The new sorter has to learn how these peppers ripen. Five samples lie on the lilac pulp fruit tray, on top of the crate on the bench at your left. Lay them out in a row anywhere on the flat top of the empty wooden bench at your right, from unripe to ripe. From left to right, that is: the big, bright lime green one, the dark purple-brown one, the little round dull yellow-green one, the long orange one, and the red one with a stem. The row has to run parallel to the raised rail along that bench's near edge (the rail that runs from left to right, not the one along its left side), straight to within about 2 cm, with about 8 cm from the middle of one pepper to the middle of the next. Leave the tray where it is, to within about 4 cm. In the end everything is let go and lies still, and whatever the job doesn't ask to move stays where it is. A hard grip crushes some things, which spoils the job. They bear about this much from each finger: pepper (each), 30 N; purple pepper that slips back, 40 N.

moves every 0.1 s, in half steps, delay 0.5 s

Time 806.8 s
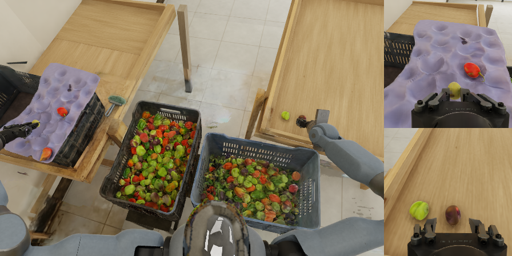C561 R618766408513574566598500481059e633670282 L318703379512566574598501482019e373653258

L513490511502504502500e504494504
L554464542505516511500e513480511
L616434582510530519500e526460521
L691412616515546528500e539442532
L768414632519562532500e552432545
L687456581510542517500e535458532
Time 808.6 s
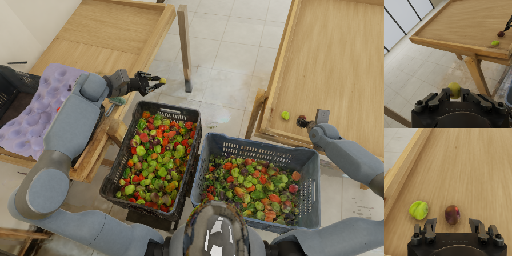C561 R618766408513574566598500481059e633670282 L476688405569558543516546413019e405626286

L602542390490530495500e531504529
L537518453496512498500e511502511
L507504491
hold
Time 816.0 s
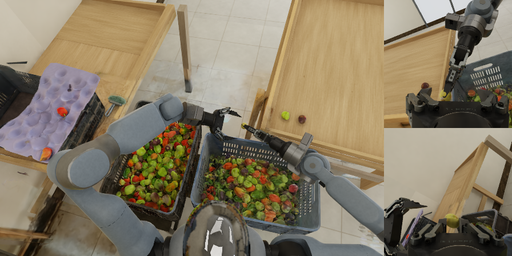C561 R546725383434528570558578524022e641690255 L530706366583556502475540412085e420625299

R752610548482536438500e493524546
R715584524485530450500e494526538
R666560509488524463500e495524528
R599536500492514477500e496516516
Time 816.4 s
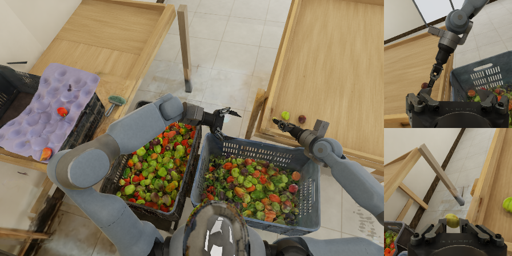C561 R597757405478561576593536498022e641691264 L530706366583556502475540412085e420625299

R534516499497504492500e497506508
R504508500
R496504500
R494504499
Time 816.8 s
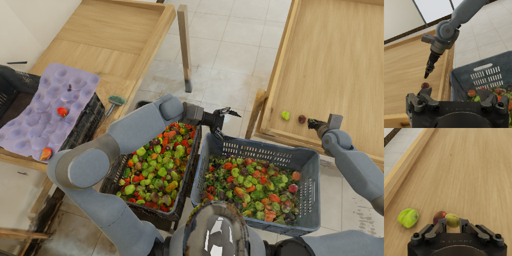C561 R635771410514569571598503478022e640694270 L530706366583556502475540412085e420625299

R494504499
R494504499
R496504500
R496502500
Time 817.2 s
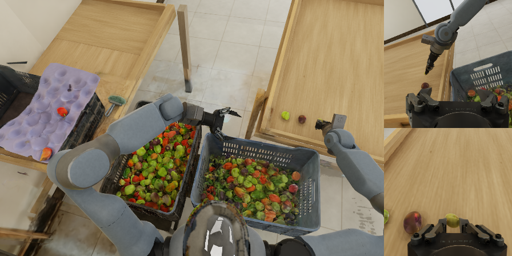C561 R640772410518569570597499476022e640695272 L530706366583556502475540412085e420625299

hold
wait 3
L489498511500496502500e496498496
L451492543503488506500e488496483
L395480586507476513500e475492465
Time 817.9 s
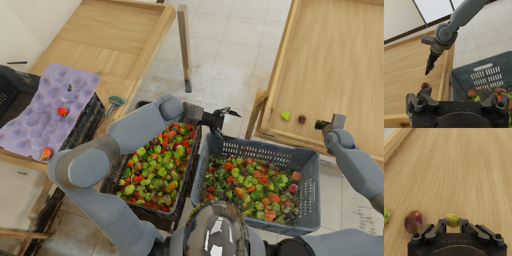C561 R639773410517569570597499476022e640695272 L530706366583556502475540412085e419624298

L335466622510462519500e463488448
L279448634510450521500e455488433
L230432629508442521500e448492422
L181422608506432521500e442498414
L299446558505456511500e465500444
L284446530501454506500e464504442
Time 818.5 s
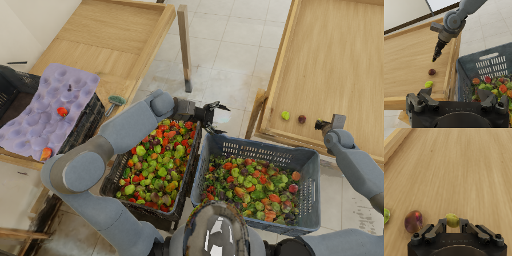C561 R639773410517569570597499476022e640695272 L505703383574565519488541409085e414623291

L194446503491436505500e451514425
L260452504498450502500e460514442
L274462471496450498500e464516442
L212476425487434493500e453528425
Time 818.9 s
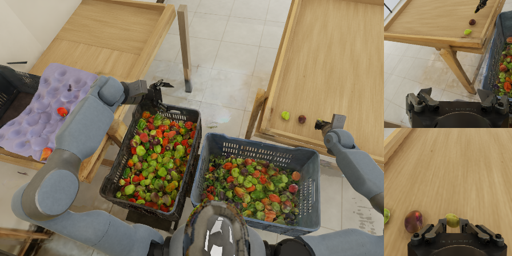C561 R639773410517569570597499476022e640695272 L454691400553572545517543411085e405623277

L278480445495450493500e461524446
L310492426493454489500e467526450
L275514381486442480500e458538437
L242534351484432476500e451550433
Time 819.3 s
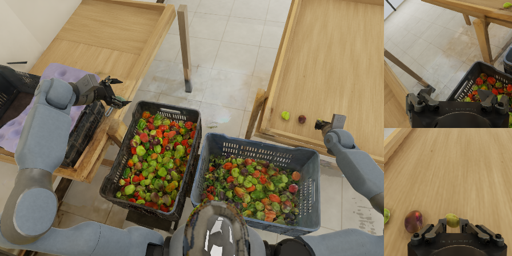C561 R639773410517569570597499476022e640695272 L402685396532576557551537422085e397626265

L302544355487442475500e459548444
L348546372488450475500e467544452
L386548394490460477500e471540465
L424538422494472483500e480530476
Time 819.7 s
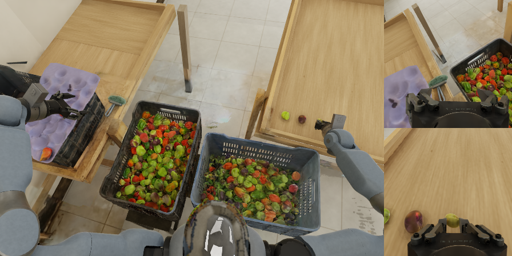C561 R639773410517569570597499476022e640695272 L355687375516579559581523446085e389632254

L455522453497484490500e489518485
L482508482498494496500e494508495
L494502495
hold
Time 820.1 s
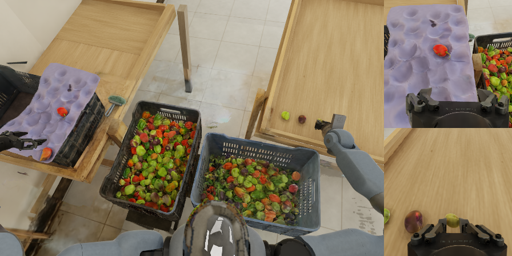C561 R639773410517569570597499476022e640695272 L327696351511582556597504474085e382640245

hold
hold
R500502500 L510500497502498500494
R500506500 L521504492500498500494
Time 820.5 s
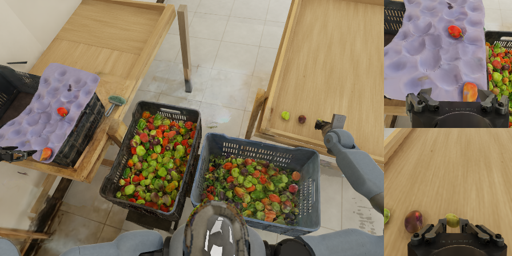C561 R639773410517569570597499476022e640695272 L323698347511583555598501479085e381642243

R502508500 L527506487500500500488e524474484
R502510498 L527508487500502500488e527470489
R504508498 L526510483498500500490
R504508500e499488508 L527512487498500498495
R504506500e499486508 L521506490
R506502503 L513516493500500500488e518480504
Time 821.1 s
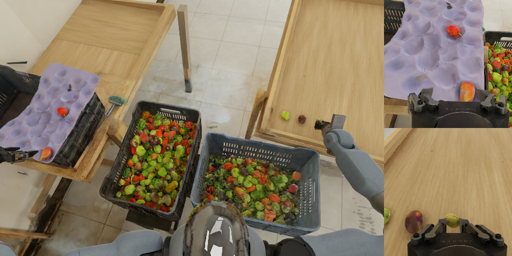C561 R639773410517569570597500477022e639695272 L326698346511582556598501480078e383641240

R506504503 L506526497500500500494e517480508
R506510501 L503536492498500500488
R506512499 L505532494498500500493
R504512498 L506528505500500500494
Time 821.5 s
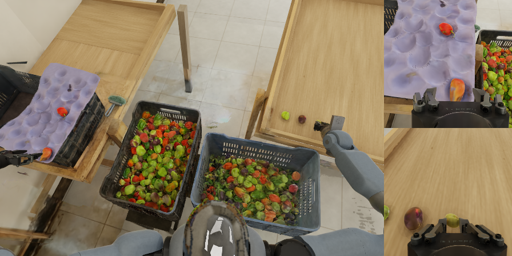C561 R639775409517570570597499477022e639694273 L331700343511582555598501479068e387637237

R504512498 L505528513
R502512500 L505530515e500494518
R504512500 L503528512e502490522
R504508500 L499522506
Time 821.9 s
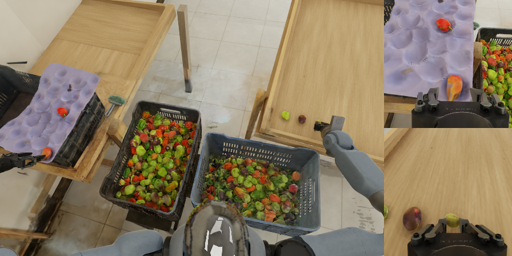C561 R639777410517569570597500476022e639694273 L332705343511583556598501479054e388635238

R504508498 L501516506498500500494
R504510500 L501514508500500500494
R502508500500500500514 L503510506500500500488
R504504498500502500509e500492504 L504504502500500498488
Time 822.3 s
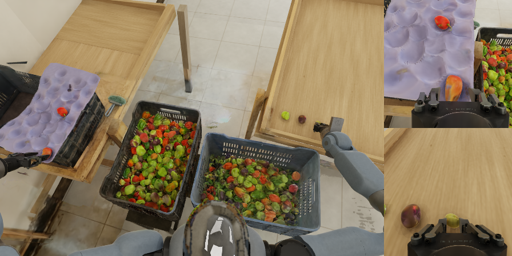C561 R639779410517569570597500476022e639694274 L332710345511582556598501479053e388636239

R504502498500502500506e500492504 L502500502500500500488
R504496502 L500500502500500500488
R502496502 L500500502500500500488
L500500500500500500488
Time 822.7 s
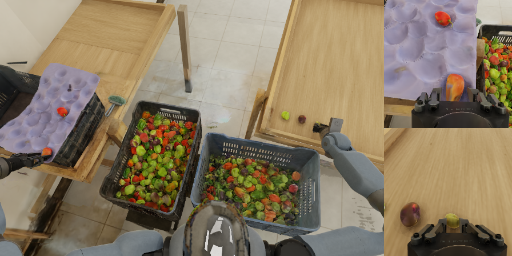C561 R639780410517569570597500476028e639694274 L333712346511583555598501479043e387635240

L500500500500500500488
L500500500500500500488
L500500500500500500488
L500500500500500500494
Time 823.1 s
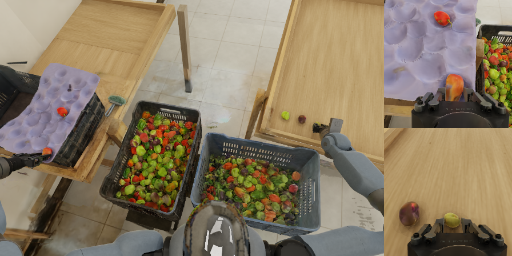C561 R639780409517569570597500476031e639694275 L333712346511583555598501479029e387635240

L500500500500500500494
R499490492500500500529 L502490500502500500494
R497482486500500500529 L504478498502500498504
R494478481500498500521 L504470498e514484501
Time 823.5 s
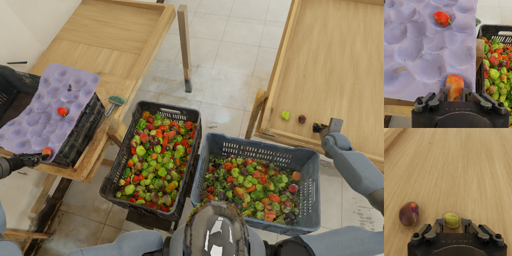C561 R639780410518569570597500476031e639694275 L333712346511583555598501479026e387635240

R492476483500498500506 L500468500504500500500e516484504
R493476485 L500474498
R491476485 L505480494504498500500
R492476483 L511478493506498499500
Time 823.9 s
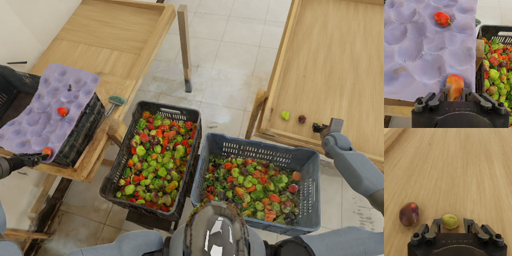C561 R640778408518569570597500476056e639693272 L334710346512582556598500479026e388634240

R492476481 L513478491506500499500
R492474483 L513478493508500499500
R492474483 L515476493508500499500
R493478485 L511482493506500499500
